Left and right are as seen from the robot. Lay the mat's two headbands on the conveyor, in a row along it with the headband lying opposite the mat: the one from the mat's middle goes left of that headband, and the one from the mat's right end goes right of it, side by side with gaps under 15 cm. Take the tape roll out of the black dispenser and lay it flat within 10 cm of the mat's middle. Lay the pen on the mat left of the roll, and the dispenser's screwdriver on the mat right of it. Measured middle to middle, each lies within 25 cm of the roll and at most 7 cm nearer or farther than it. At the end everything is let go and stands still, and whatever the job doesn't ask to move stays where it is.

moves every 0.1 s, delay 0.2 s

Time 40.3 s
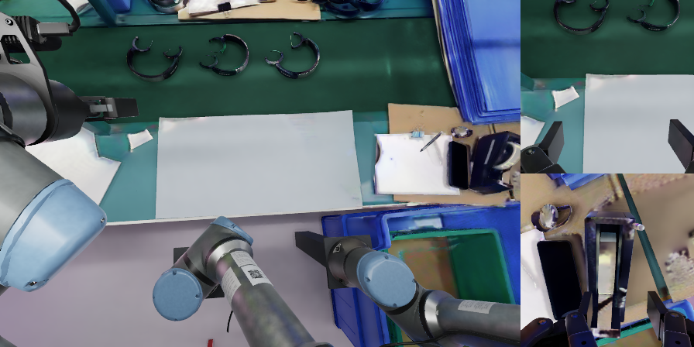C579 R713648299500600500594500467050 L435599300497589546600500507088

R493543507500504500500
R495543505
R498538502
R500529500
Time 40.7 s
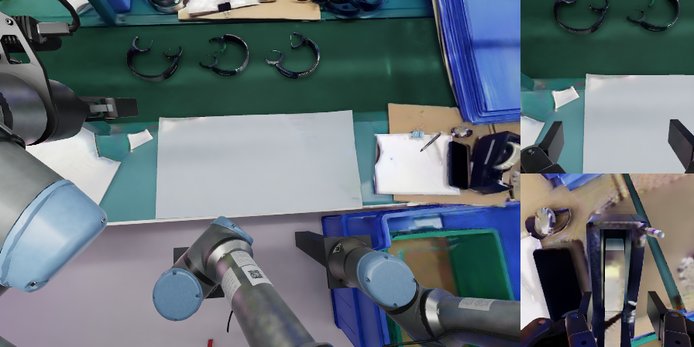C579 R711661302500600500593500463050 L435599300497589546600500507088

R500525500
R500514500500500500460
R500507500500500500460
R500502500500500500460
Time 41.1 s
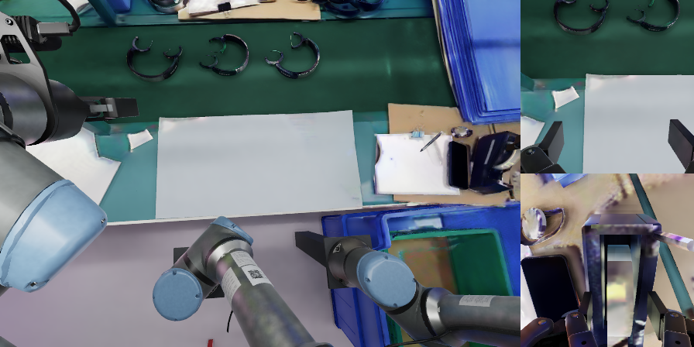C579 R711670302500600500593500463049 L435599300497589546600500507088

R500501500500500500467
R500501500500500500478
R500501500500500500478
R500488499500500500478
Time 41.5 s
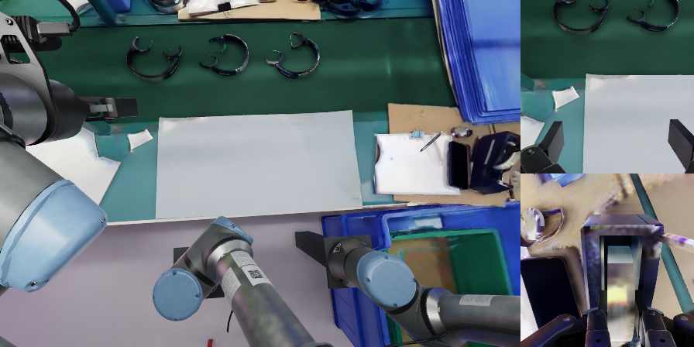C579 R711670302500600500593500463023 L435599300497589546600500507088

R499475499
R500451500
R501436501
R501441501
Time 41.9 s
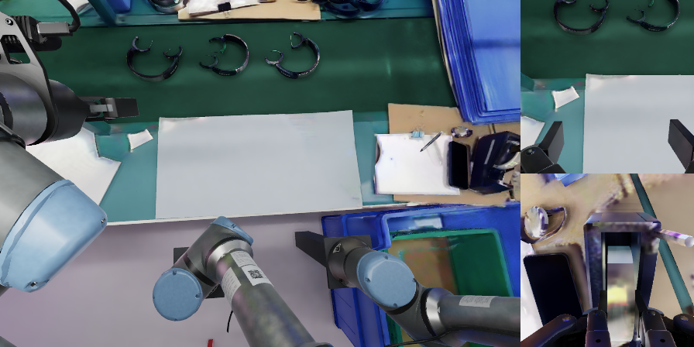C579 R710666301499600500593500463023 L435599300497589546600500507088

R500456500
R500479500
R501489501
R501497501
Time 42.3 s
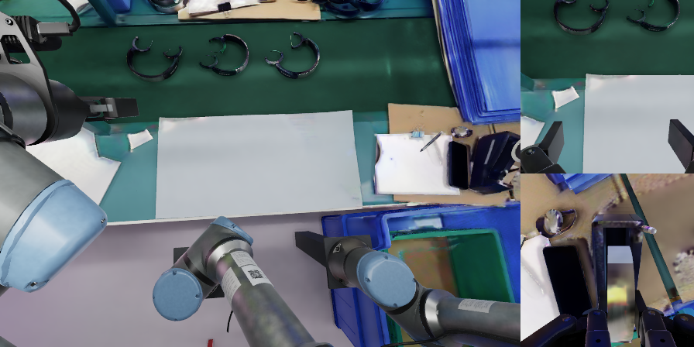C579 R711647301500600500593500463023 L435599300497589546600500507088

R501498501
hold
hold
hold
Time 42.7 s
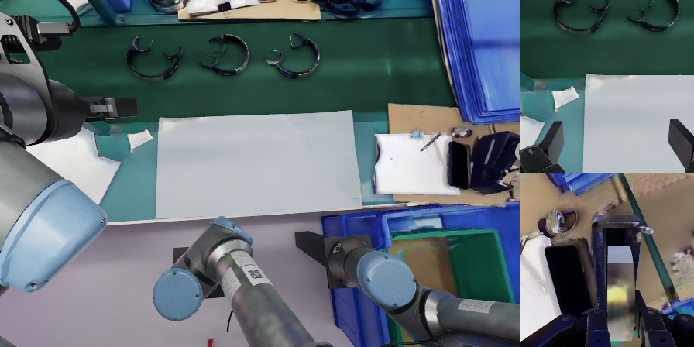C579 R711647302500600500593500463023 L435599300497589546600500507088

R489498500
R477498499
R453498499500498503490
R439499499500496505490
R425500499499493510490
R422502499499492512490
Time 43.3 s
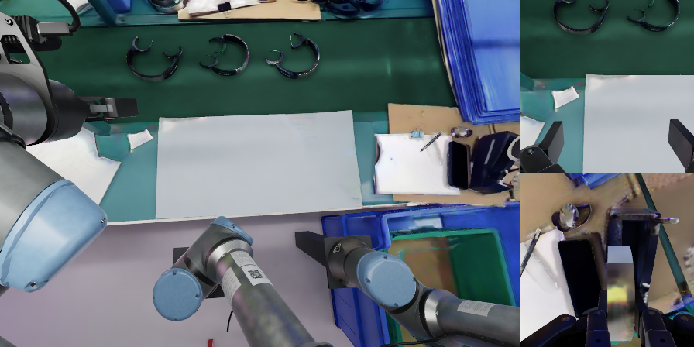C579 R697646301497600500594503465023 L435599300497589546600500507088

R421505500499490515490
R420507501499489516490
R421509502499489516490
R421510502499489516490
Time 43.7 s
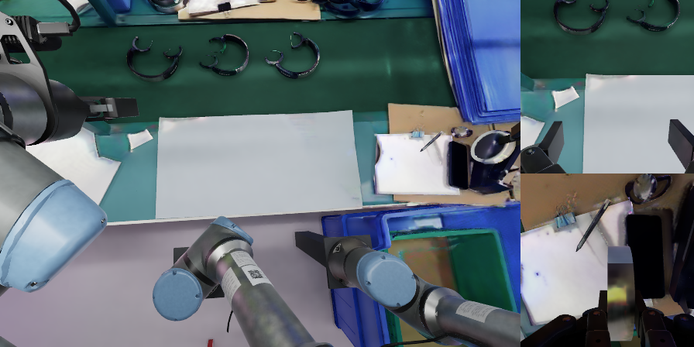C579 R669647302480598498595519476023 L435599300497589546600500507088

R421512502499489516490
R421512502499489517490
R421512502498489517490
R422512502499489517490
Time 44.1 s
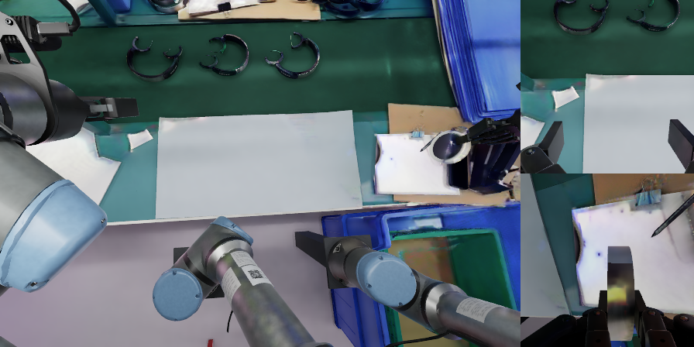C579 R645651303464593493593535487023 L435599300497589546600500507088

R421512502499489516490
R421512501499489516490
R421512502499489516490
R422512502499489517490
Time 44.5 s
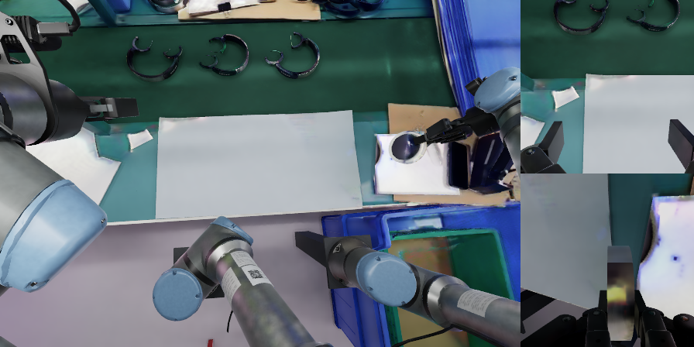C579 R616655304447583486584554498023 L435599300497589546600500507088

R422513502499489517490
R422513501498489516490
R422513501498489516490
R422513502499489516490
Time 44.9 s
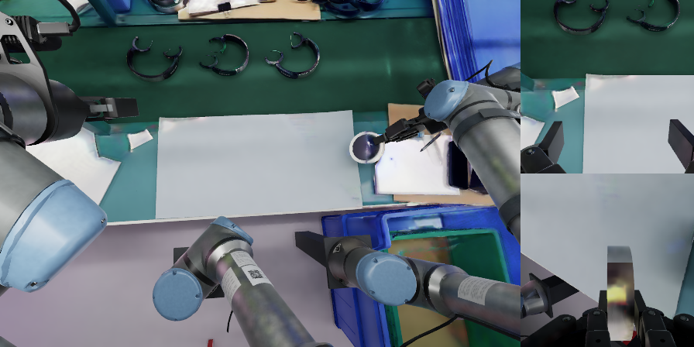C579 R588659305433571477571570508023 L435599300497589546600500507088

R423512502499489517490
R422512501499489517490
R423513501498490515490
R422513501499491513490
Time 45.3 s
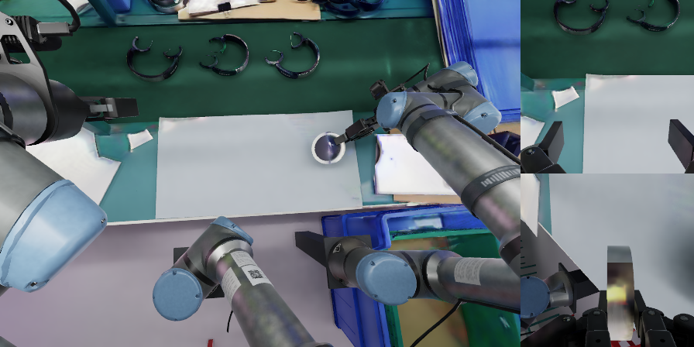C579 R560663306424556466554583516023 L435599300497589546600500507088

R424518501499494508490
R425521500499496506490
R437531499
R446536498
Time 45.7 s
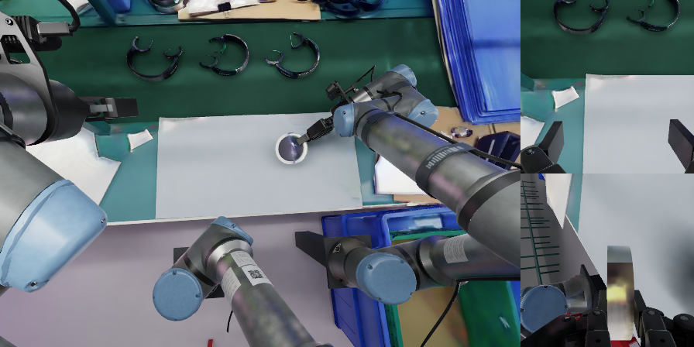C579 R533669307420544458539590520023 L435599300497589546600500507088

R466533497
R477525497
R492517498
R496515498
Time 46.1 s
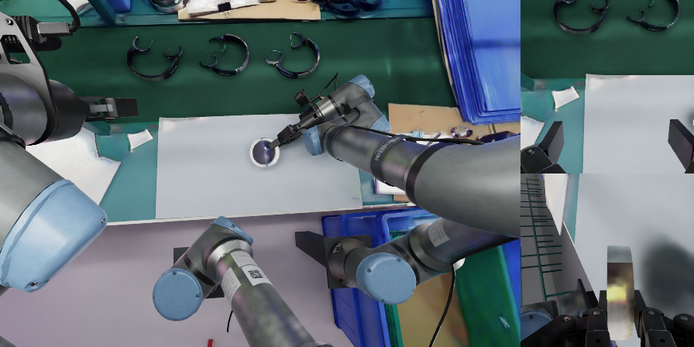C579 R515680307420542457537591520023 L435599300497589546600500507088

R500509499500500500534
R500505499500500500534
R500502499500500500534
R501501498500500499525
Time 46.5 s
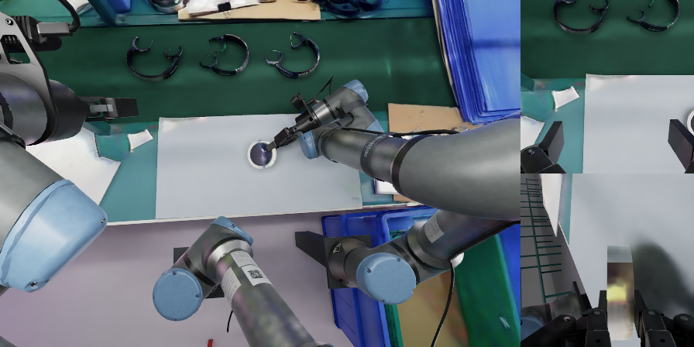C579 R513684307420542457537591520032 L435599300497589546600500507088

R501501499500500499512
hold
hold
hold
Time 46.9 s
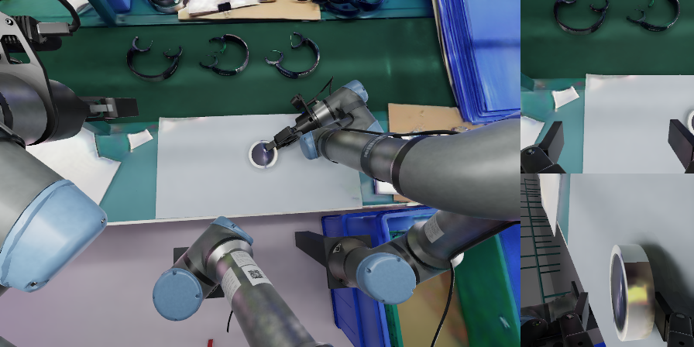C579 R514684307420543457538590520056 L435599300497589546600500507088

R507499504
R515499508
R522498513
R524497514
R531488518500502499500
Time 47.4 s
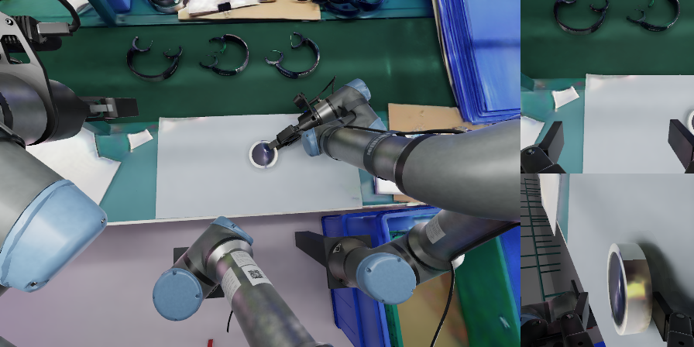C579 R517684308420543457538590520056 L435599300497589546600500507088

R537480520500504497500
R552472522498513487472
R562472521496521479472
R574477514495526474473
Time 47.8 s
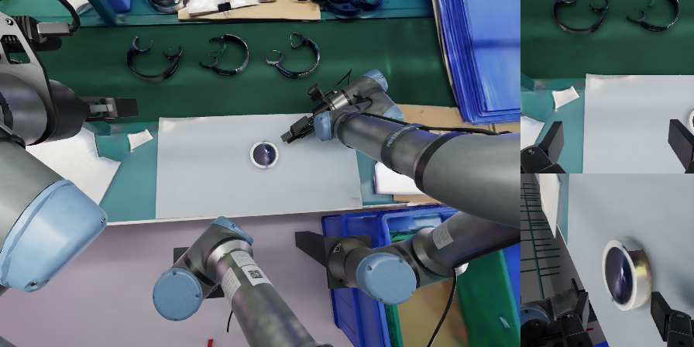C579 R528680314420545460541589518056 L435599300497589546600500507088

R577484506496525476489
R579490498496525475500
R580491495495526475500
R580492494495527474500
